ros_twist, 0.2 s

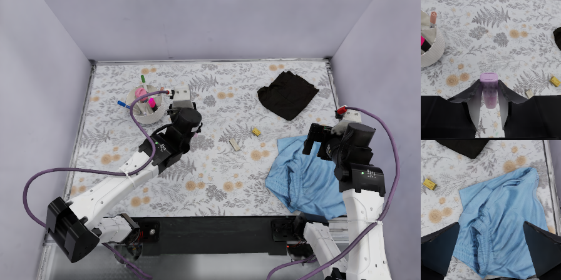R 263 -351 189, 71 -12 -69, -17 -98 -1, 93. L 362 80 213, 88 -5 -47, 1 -99 12, 22. Camera 4 9 896, 37 0 -93, -1 -100 -1

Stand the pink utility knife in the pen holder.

right_twist: {linear: {x: 0.000, y: 0.000, z: 0.000}, angular: {x: 0.00, y: 0.00, z: 0.00}}
right_gripper: {position: 0.093}
left_twist: {linear: {x: 0.054, y: 0.089, z: 0.038}, angular: {x: -0.05, y: -0.30, z: 0.07}}
left_gripper: {position: 0.000}
